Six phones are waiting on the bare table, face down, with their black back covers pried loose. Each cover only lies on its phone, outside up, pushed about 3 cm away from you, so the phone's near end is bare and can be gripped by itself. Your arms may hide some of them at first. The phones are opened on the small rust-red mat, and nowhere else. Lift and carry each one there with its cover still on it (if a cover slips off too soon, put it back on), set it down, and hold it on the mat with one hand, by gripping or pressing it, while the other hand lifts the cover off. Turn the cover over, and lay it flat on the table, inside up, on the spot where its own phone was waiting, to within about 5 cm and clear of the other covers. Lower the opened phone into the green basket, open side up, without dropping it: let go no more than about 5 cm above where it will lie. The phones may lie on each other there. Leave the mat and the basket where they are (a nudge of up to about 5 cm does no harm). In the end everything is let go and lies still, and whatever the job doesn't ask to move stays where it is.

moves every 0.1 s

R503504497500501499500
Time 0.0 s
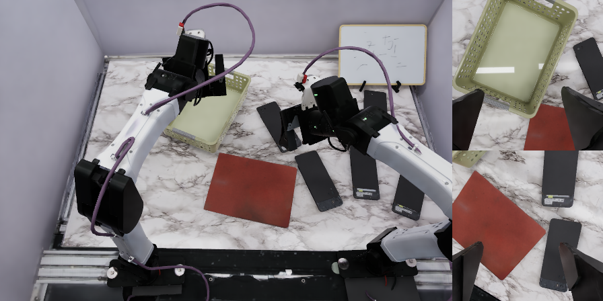C561 R541689366462573557589513543093 L481674399508564576600491497092

R506508494500502498500
R514518487500503497500
R520522482501505496500
R517513485503505498500
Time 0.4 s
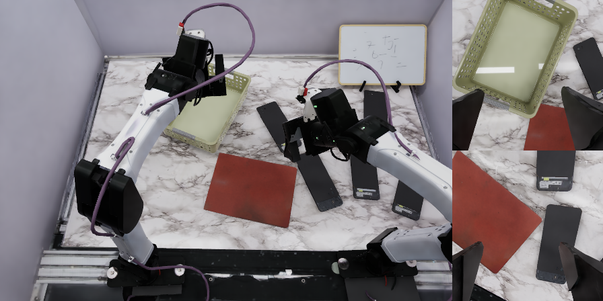C561 R546698361467578553591510541093 L481674399508564576600491497092

R517509487505505499500
R516510488506505500500
R520518482505505499500
R516513487505504499500
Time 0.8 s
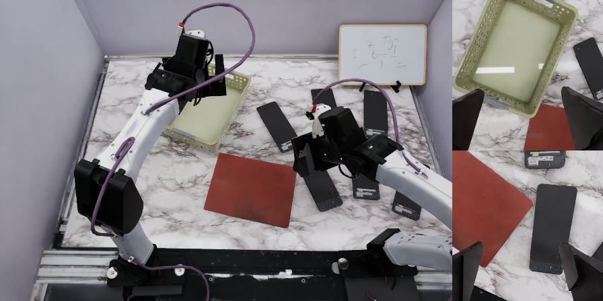C561 R552705354472579554592507538093 L481674399508564576600491497092

R516511488505504499500
R516512489506504500500
R521518483505505499500
R517514487504504499500
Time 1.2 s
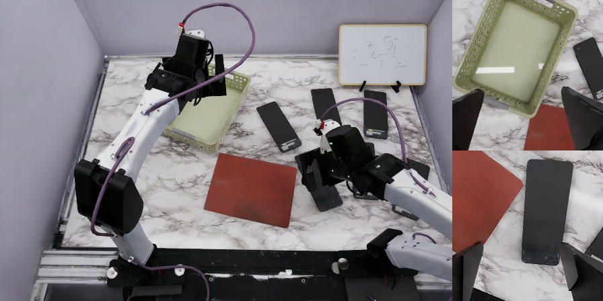C561 R559712347475579556593504536093 L481674399508564576600491497092

R517513489504505499500
R515514491504505499500
R518518488503506498500
R515514491504505498500
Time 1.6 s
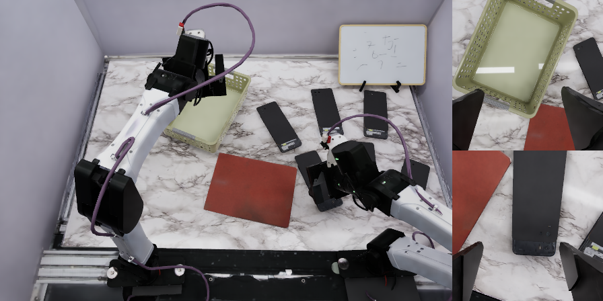C561 R564718342478580556594502534093 L481674399508564576600491497092

R512510496504505499500
R509509498504505499500
R507508499503504500500
R505505500504504500500
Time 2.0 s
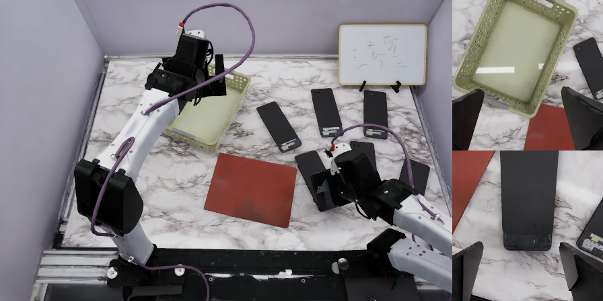C561 R567722339482580557595499532093 L481674399508564576600491497092

R504503501504503500500
R503502502504503500500
R502503502503503501500
R501504502503502501500
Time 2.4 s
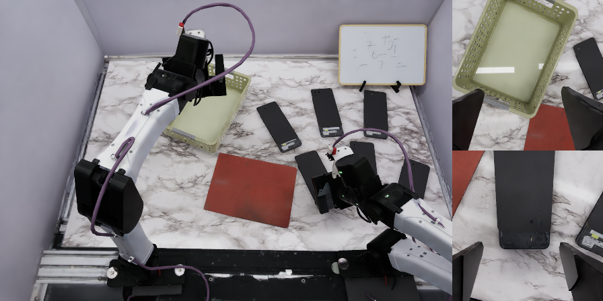C561 R569725338483580558595498530093 L481674399508564576600491497092

R500503503503502501500
R500500504504502501500
R499497505504502502500
R499496506504502502500
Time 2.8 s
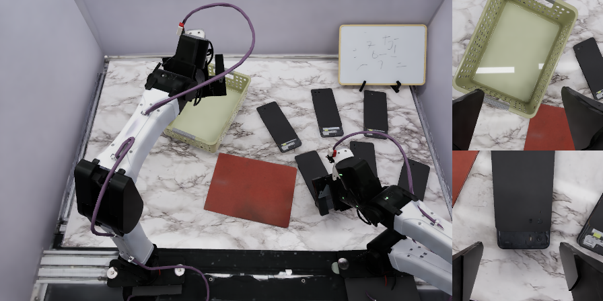C561 R569726337483580558595498530093 L481674399508564576600491497092

R499496505503502501500
R499497505503502501500
R499497504
R499498503
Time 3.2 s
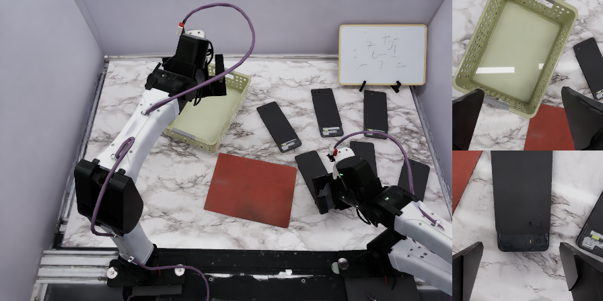C561 R569725338483578560596498529093 L481674399508564576600491497092

R499499502
hold
hold
hold
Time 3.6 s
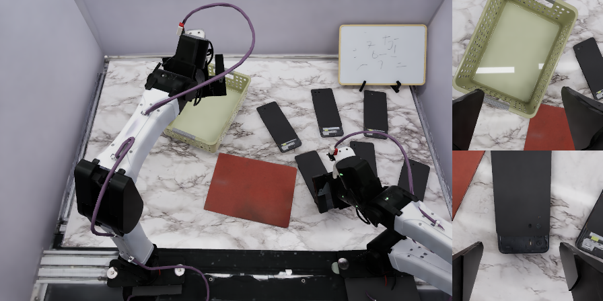C561 R569725339483578561596498528093 L481674399508564576600491497092

hold
R500507499
R500513500
R500513500
R500512501
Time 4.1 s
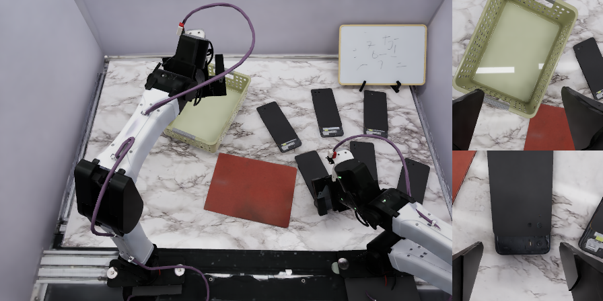C561 R569728338484578560596498528093 L481674399508564576600491497092

R499509503
R499509503
R499509503
R499508503500499500500
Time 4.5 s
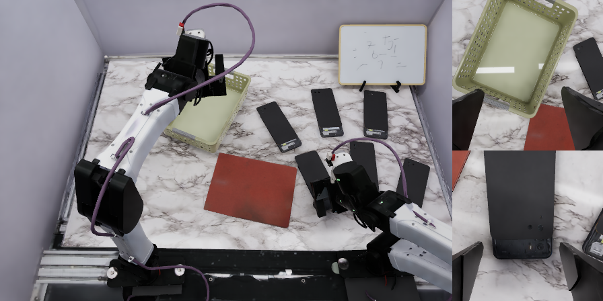C561 R569731338484578560596498528093 L481674399508564576600491497092

R499507503
R499508502
R500506502
R500503502
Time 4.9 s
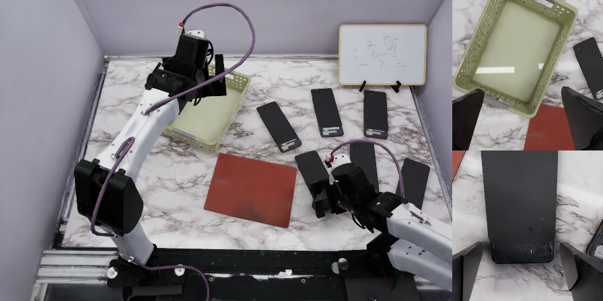C561 R569734338484578560596498528093 L481674399508564576600491497092

R500500502
hold
hold
hold
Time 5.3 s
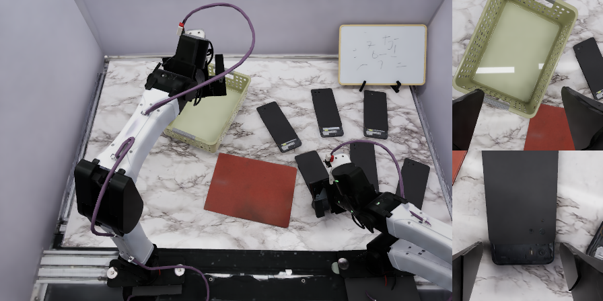C561 R569734339483578560596498528093 L481674399508564576600491497092

R499500500500498500469
R499500500500498500469
R500501500500499500477
R500500500500499500487
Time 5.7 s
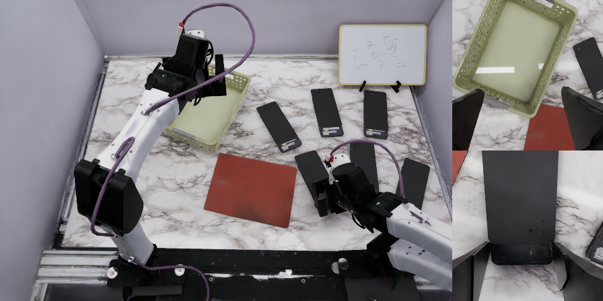C561 R569734339483578560596498529075 L481674399508564576600491497092

R500500500500499500487
R500500500500499500487
hold
hold
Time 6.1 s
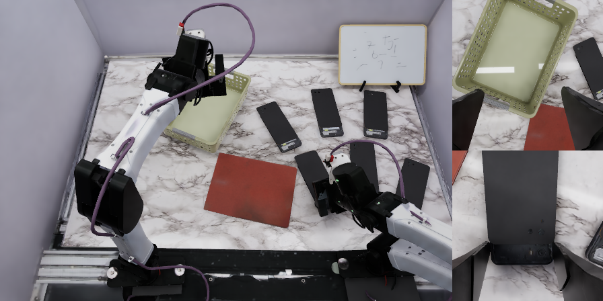C561 R569734339483578560595498530075 L481674399508564576600491497092

R500497500
R500493500
R500485500
R500477500
R499474501
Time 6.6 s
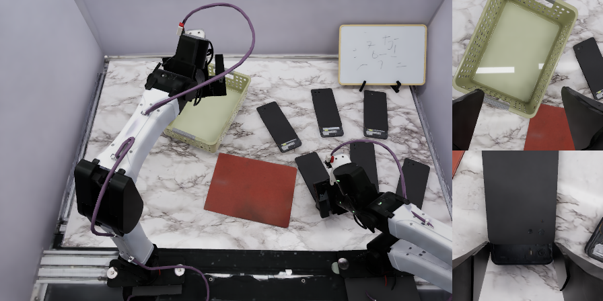C561 R569733337483579558595498531075 L481674399508564576600491497092

R497473504
R496476507503501502490
R495479508504501503490
R495481509504501503490
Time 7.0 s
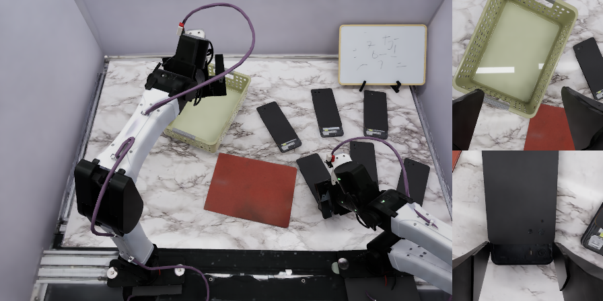C561 R570731336484581556595497531075 L481674399508564576600491497092

R494481511505501503490
R493480512506502504490
R493480513506502504490
R493482513506502504490
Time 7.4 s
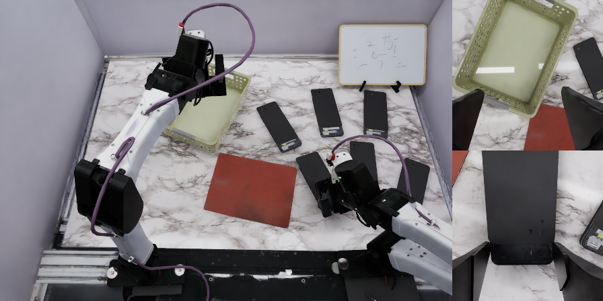C561 R569729337483580558595498531075 L481674399508564576600491497092

R495488509504502503490
R499495504
R500499502
hold
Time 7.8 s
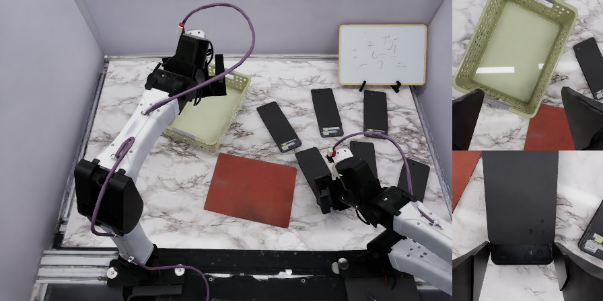C561 R568727338482579559595499531075 L481674399508564576600491497092

hold
hold
hold
hold
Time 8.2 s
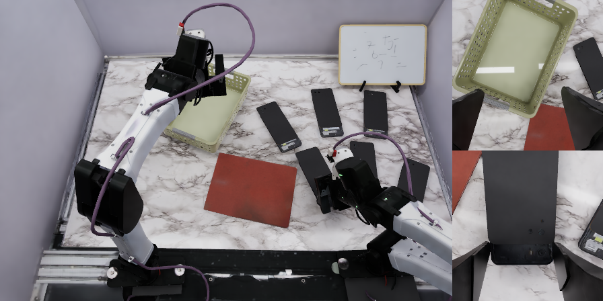C561 R568726338482579559595499530075 L481674399508564576600491497092

hold
hold
hold
hold
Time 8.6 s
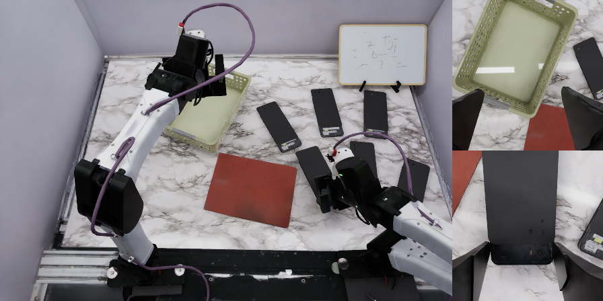C561 R568726339482578560596499529075 L481674399508564576600491497092

hold
R498496499 L503501498498501501500
R497491499500502499490 L506501496495502501500
R488481498500506499490 L515508491490504502500
R480474496499510499490 L523511488487505503500
R471479492498511499490 L530517483486506503500
